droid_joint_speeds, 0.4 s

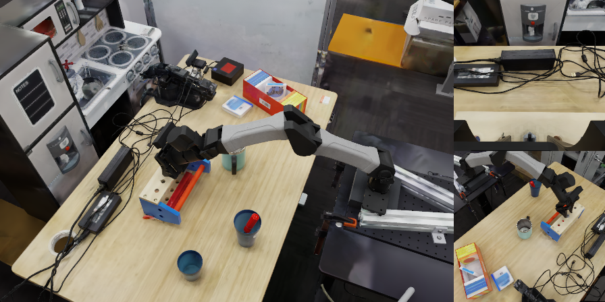R joints 18 157 134 -17 15 13, 647 177 144, 79 -1 -61, -2 -100 -1, 48. Camera 170 835 1178, 24 -59 -77, -93 -37 -1

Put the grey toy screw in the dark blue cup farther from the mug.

[0.00, 0.15, 0.06, -0.04, 0.00, 0.01, 0.32]
